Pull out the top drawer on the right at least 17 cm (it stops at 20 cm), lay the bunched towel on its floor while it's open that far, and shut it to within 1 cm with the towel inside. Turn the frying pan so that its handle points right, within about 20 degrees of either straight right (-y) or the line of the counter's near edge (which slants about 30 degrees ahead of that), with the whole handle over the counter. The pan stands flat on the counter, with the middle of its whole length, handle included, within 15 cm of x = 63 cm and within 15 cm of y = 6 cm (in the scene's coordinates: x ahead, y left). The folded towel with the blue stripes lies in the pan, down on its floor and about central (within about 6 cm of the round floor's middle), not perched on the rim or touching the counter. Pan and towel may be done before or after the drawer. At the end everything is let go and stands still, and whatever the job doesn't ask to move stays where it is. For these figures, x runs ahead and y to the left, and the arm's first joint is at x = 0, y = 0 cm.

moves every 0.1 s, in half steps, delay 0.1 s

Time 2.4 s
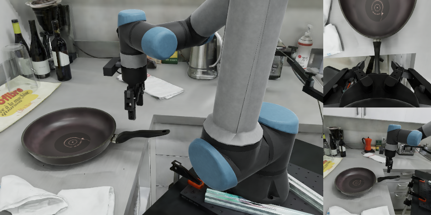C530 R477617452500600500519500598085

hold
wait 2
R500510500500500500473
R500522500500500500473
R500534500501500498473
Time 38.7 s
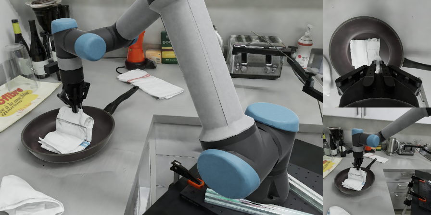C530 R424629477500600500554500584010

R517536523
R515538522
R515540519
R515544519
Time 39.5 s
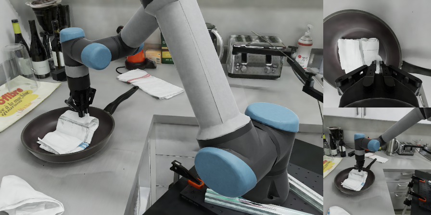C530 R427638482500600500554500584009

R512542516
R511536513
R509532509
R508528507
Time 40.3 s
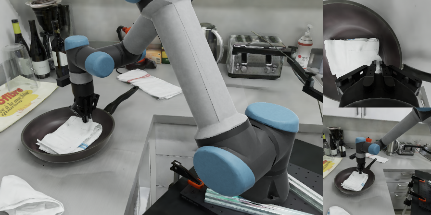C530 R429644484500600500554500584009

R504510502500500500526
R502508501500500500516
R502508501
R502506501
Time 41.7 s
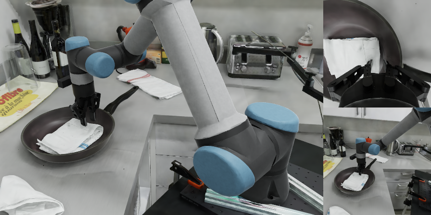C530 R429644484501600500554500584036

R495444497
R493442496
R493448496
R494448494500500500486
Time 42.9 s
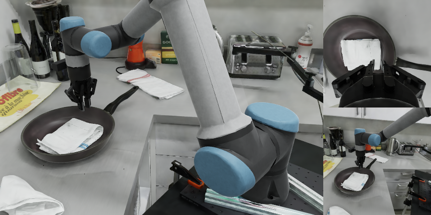C530 R428627482500600500554500584022

R492448493
R493446492
R493444492
R493442492
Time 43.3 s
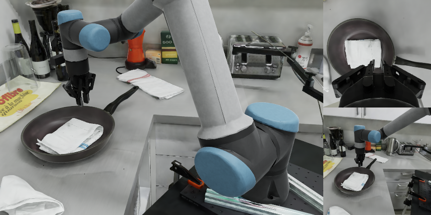C530 R427622481500600500554500584022

R493442492
R493442492
R493448492
R494460494
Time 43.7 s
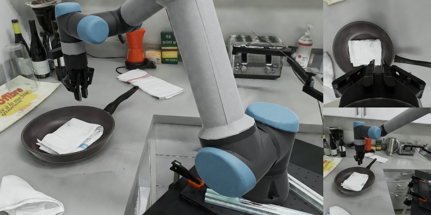C530 R427616481500600500554500584022

R496470495
R496480498
R496486498
R496488498
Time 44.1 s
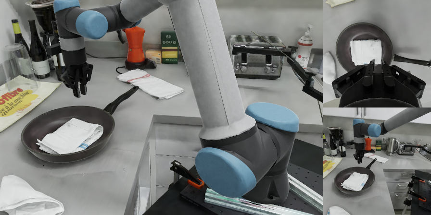C530 R427614480500600500554500584022

R496490498
R498490499
R498492499
R500496500
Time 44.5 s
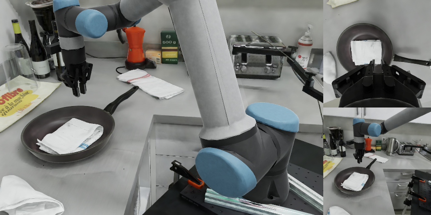C530 R426613480500600500554500584022

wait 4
R506506501499502497500
R523516503498504492500
R550530509499510481500
R586548512500514470500
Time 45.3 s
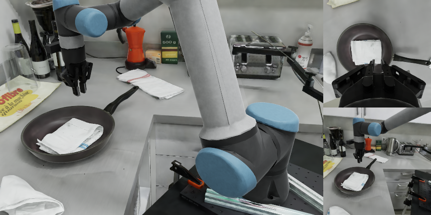C530 R428612480502600500555499584022

R627566518500520457500
R665580518501524444500
R702586518503528431500
R732584516504528420500
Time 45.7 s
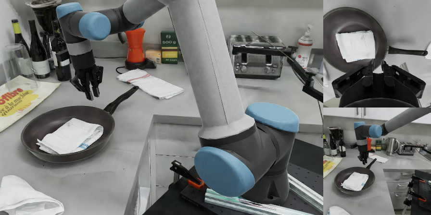C530 R443620483520598500560487579022

R759576512505526410500
R705556508504520429500
R717544506505516423500
R727530504506512417500
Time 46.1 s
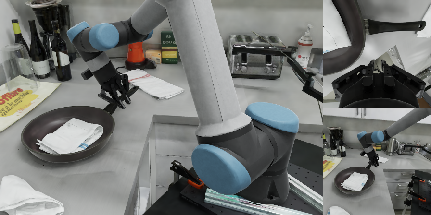C530 R468627484548588499561467572022

R752516504507506406500
R765500506508500397500
R707496504504496420500
R697484509504488420500
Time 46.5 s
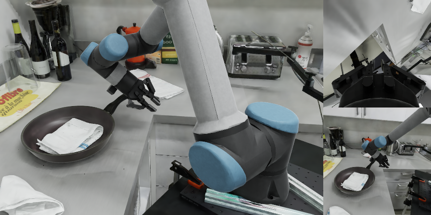C530 R496629485576565499547445569022

R687476515502480420500
R688470522500470416500
R681470531495458416500
R665478539492448423500
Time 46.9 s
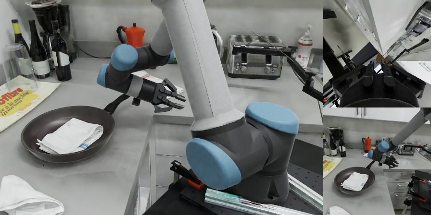C530 R522625487595531508516430570022

R642490545485440431500
R616508546481436442500
R593528546475432454500
R572550539470432468500
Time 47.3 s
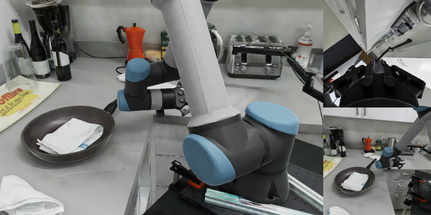C530 R539623493595504531478435573022

R555572529465434481500
R541586517462438491500
R529598504460444499500
R522604493460450506500
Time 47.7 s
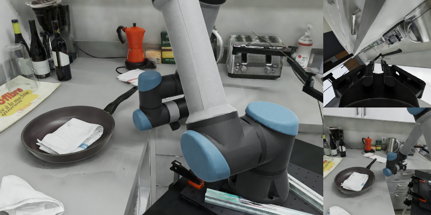C530 R545631497583502556453448571022

R514604483460458510500
R511598476463464514500
R506588472467472514500
R504572471473478513500
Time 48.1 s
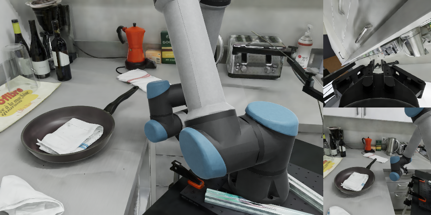C530 R547643496571515568443456569022

R504554475479486509500
R503536481486492506500
R502522488492496502500
R503514490
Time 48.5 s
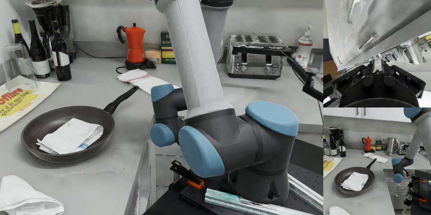C530 R547648493566523571440459569022

R504510493
R503506495
R505506496
R504504497
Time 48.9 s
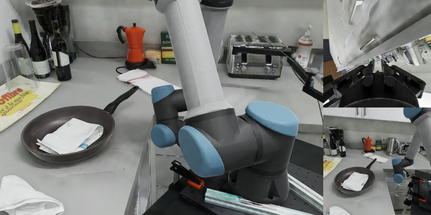C530 R547649493566524571440460569022

hold
hold
hold
hold
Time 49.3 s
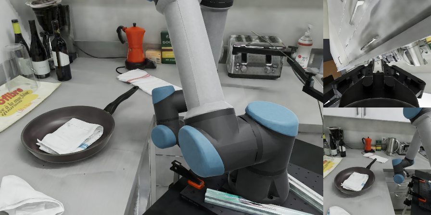C530 R547650492566524571440460570022

hold
R500510504512504511500
R502520505523508521500
R502520505523508521500
R503528506531512526500
R504534509536514531500
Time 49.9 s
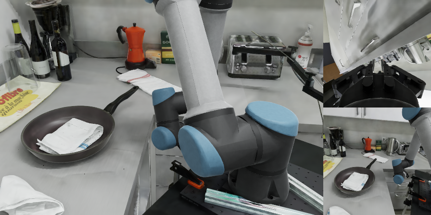C530 R547651493566524571444452568022

R502528508530512525500
R504532509535514528500
R504534509536514531500
R504528509530512525500
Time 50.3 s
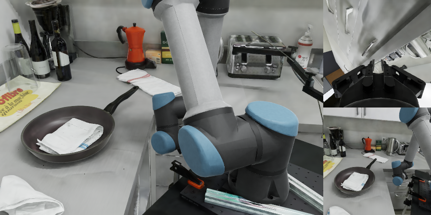C530 R548656494568521570455436562022

R504532509534514530500
R504536509538514532500
R505530507531512526500
R504532509535514528500
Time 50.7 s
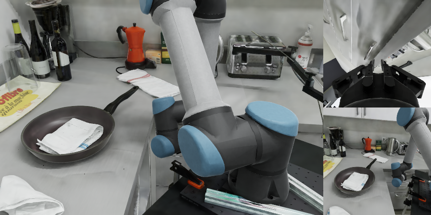C530 R548659494569520570466424556022

R504536509536514531500
R504528509530512525500
R504532509534514530500
R504536509538514532500
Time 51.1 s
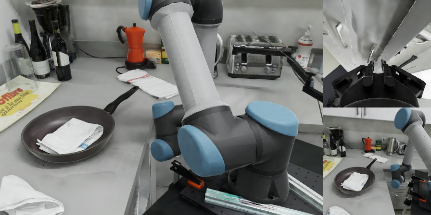C530 R549663495571519568479413545022

R505530507531512526500
R508532511531512526500
R511532513531512526500
R511530513528512524500
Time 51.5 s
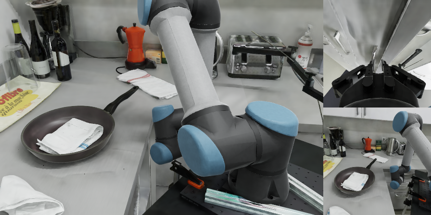C530 R550667496572518567492406534022

R517526518522508519500
R522522523516506513500
R527518526511504508500
R531516530508504507500
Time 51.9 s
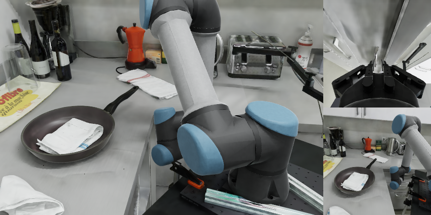C530 R552670498573517566500403525022

R533516531506502506500
R534516534504502505500
R527512526
R522510523
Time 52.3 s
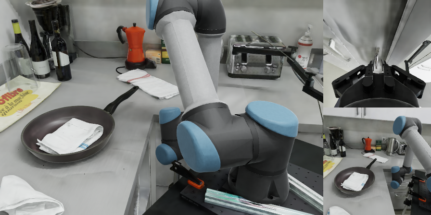C530 R556672502573517566502403523022

R519508519
R514506517
R513504514
R508502511
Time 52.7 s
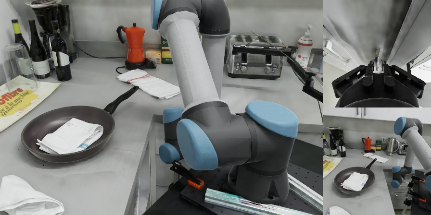C530 R558673504573517566503403523022

R505502507
R502500505
hold
R501500503502500501478
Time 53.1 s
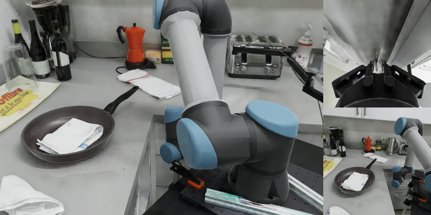C530 R559673505574517566503403523022

R501500503502500501478
R501500503502500501478
hold
R500500500500500500487
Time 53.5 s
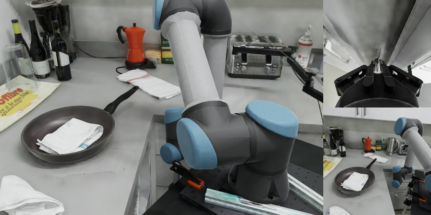C530 R559674504573518566503403523013

R500500500500500500488
R498498499500500500488
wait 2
R499498486490500501490
R498498474478502502490
R497496467471502503490
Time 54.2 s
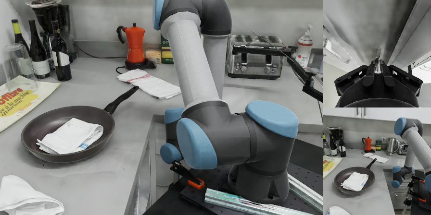C530 R559674504573518566503403524013

R496496457465502502490
R496496452461502501490
R496496452462502502490
R496496452460502503490
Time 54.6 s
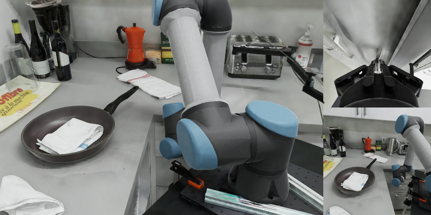C530 R558674500573529561505408538013

R495496450460502503490
R495496454462502502490
R495496454462502502490
R497496455464502503490
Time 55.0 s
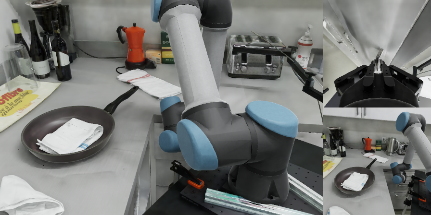C530 R558673495573539556506415552013

R498496458465502502490
R498498462470500502490
R498498465471500503490
R497498467474500502490
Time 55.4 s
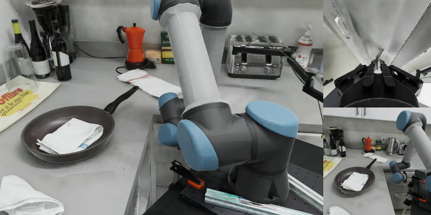C530 R557673490573547550507422563013

R498498470476500503490
R497498471478500502490
R498500474478500502490
R498500474481500501490
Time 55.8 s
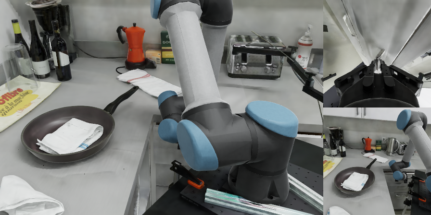C530 R557673487572552545508428569013

R500500479486500501490
R500500479486500501490
R499500481487500502490
R499500481488500501490
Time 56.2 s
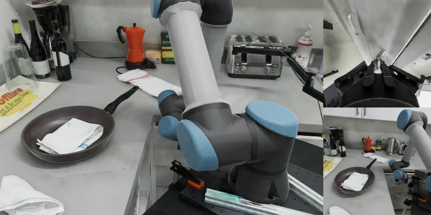C530 R557673486572555542509432573013

R500500484488500501490
R500500484488500501490
R500500484490500501490
R499500486490500501490
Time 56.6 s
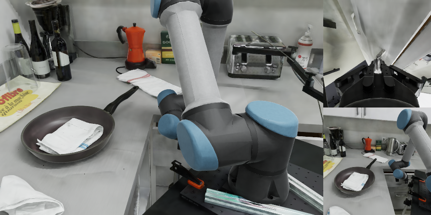C530 R556672484572557540509435576013

R499500486490500501490
R500500487490500501490
R500500487491500500490
R500500487493500501490
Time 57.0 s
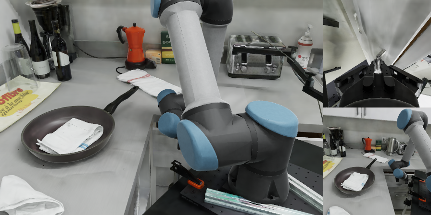C530 R556672483572558538509438578013

R500500487493500501490
R500500487493500501490
R500500487490500501490
R500500487490500501490
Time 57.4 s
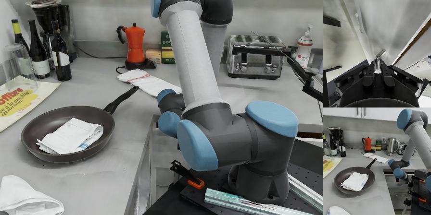C530 R556672482572560536509440580013

R499502488493500501490
R500502491
R499502493
R501502494
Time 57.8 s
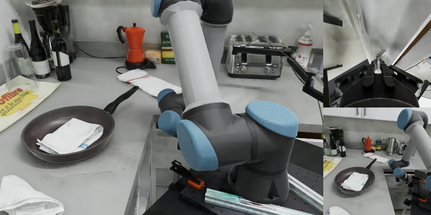C530 R556672481571561535509442581013

R501502494
R501502494
R501502494
R501502494
R501502494
R501502494
R501502494
R501502494
R501502494
R501502494497500501514
R501502494497500501513
R501502494497500501513
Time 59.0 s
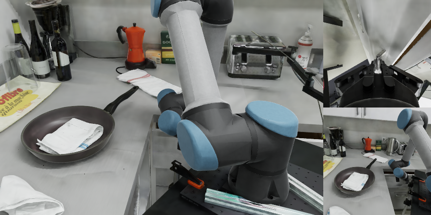C530 R556672481571561535509442581013

R501502494497500501513
R500500496498500499506
R500500496
R500500496
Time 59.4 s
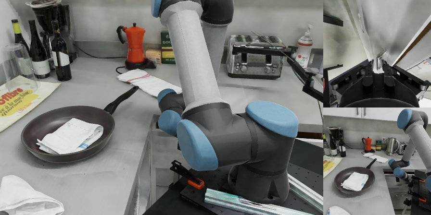C530 R556673481571561535510443581026

hold
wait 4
R489492499
R480486499498500504500
R471480496
